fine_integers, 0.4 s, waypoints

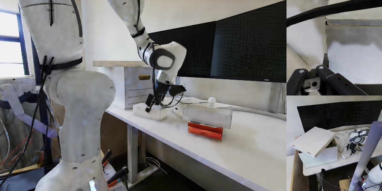R 375 142 39, -14 38 -91, -93 -36 0, 77. Camera -60 -428 253, 54 82 -19, 83 -55 0
37453,14225,3941,-23572,16238,4968,7695

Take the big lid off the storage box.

38161,13563,6954,-23605,16216,4985,8747
